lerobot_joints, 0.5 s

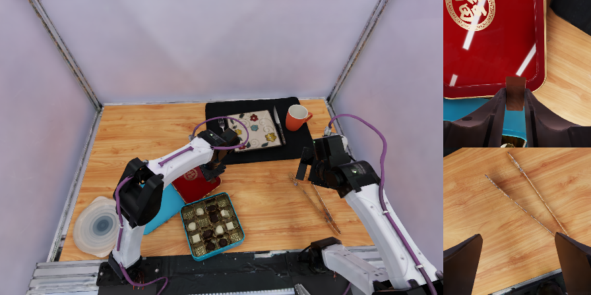R joints 11 58 59 -59 19 26, 229 -304 184, 55 -23 -80, -35 -94 3, 84. L joints -45 118 97 -64 -20 -72, 306 37 68, 29 18 -94, 47 -88 -2, 21. Camera -99 23 874, 55 -3 -83, -5 -100 1
{"right_j1.pos": 11.3, "right_j2.pos": 58.0, "right_j3.pos": 59.3, "right_j4.pos": -59.4, "right_j5.pos": 19.3, "right_j6.pos": 26.0, "right_grip.pos": 100, "left_j1.pos": -44.8, "left_j2.pos": 118.3, "left_j3.pos": 97.2, "left_j4.pos": -64.2, "left_j5.pos": -19.6, "left_j6.pos": -71.8, "left_grip.pos": 25}

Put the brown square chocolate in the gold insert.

{"right_j1.pos": 11.3, "right_j2.pos": 58.0, "right_j3.pos": 59.3, "right_j4.pos": -59.4, "right_j5.pos": 19.3, "right_j6.pos": 26.0, "right_grip.pos": 100, "left_j1.pos": -61.2, "left_j2.pos": 92.6, "left_j3.pos": 70.3, "left_j4.pos": -63.6, "left_j5.pos": -20.1, "left_j6.pos": -78.4, "left_grip.pos": 8}
